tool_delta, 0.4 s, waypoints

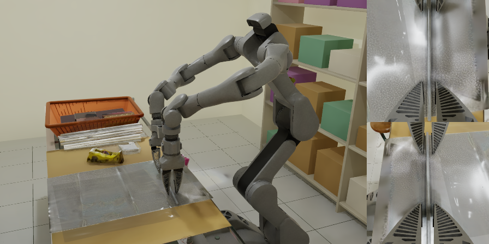R -94 814 1572, 10 91 -40, -97 0 -26, 27. L -48 819 1397, 0 100 0, 96 0 27, 27. Base. Camera 841, 0 34 94, 100 0 0

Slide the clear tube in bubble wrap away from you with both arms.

R498500504500500500501 L500496500500500500501 B499499500
